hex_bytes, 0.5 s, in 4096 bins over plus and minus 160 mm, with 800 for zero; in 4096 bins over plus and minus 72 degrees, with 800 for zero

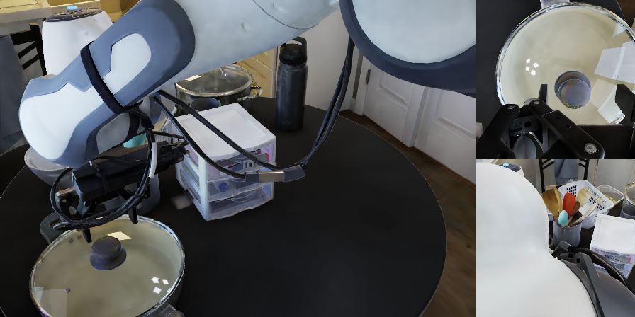R -205 509 549, -2 100 -1, -81 -2 -59, 74. Camera 702, 0 56 83, 100 0 0

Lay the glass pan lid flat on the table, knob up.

7F78017F97FD800800278
